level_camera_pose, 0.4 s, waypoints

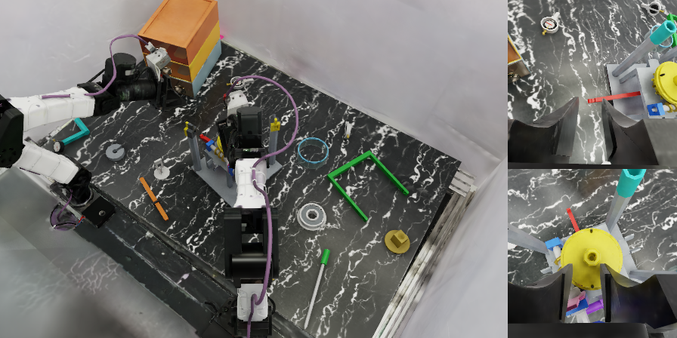R -47 938 675, -31 54 78, 93 0 36, 37. L -204 931 812, 81 38 44, 56 -27 -78, 30. Camera 1105, 1 85 53, 100 -1 0
R488734419469554578593500536037 L449733453581538544556473422030

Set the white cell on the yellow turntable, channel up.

R489729419469551580593499537036 L449733453581539544556473422030
